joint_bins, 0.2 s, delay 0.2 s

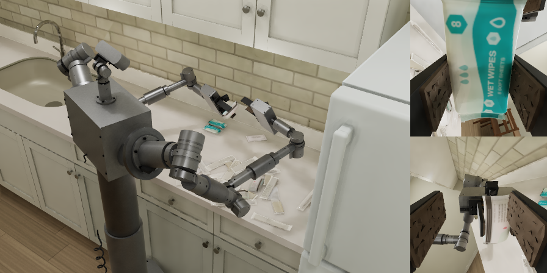R joints 141 -106 -58 -56 80 89 -21, 569 -24 300, 1 100 1, 50 0 -87, 52. L joints 45 109 -104 -70 -85 77 13, 534 45 242, -1 -100 -2, -51 -1 86, 40. Camera -553 -1268 1275, 48 67 -56, 81 -59 0

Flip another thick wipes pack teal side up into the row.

128 128 128 128 128 128 128 167 120 111 161 127 159 148 134 119
